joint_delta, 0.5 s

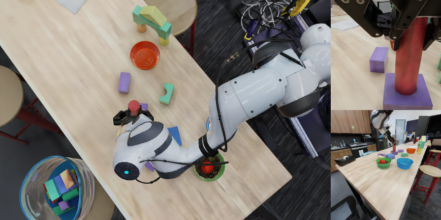R joints 3 39 -7 -71 -32 93 121, 660 -174 127, -29 -58 -76, -89 45 -1, 36. Camera 668 71 1243, -9 -17 -98, -88 47 0

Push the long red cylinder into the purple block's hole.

R497502501501502502492464
